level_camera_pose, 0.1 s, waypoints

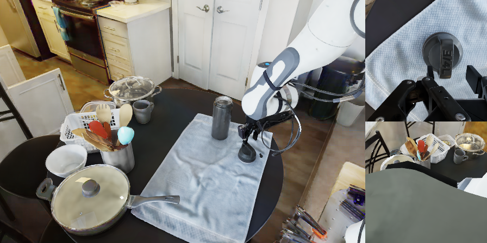R 279 713 736, 0 100 -1, -89 0 -45, 49. Camera 834, 0 64 77, 100 1 0
R570678434500600499411500455049

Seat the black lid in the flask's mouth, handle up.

R570678433500600500411500454050
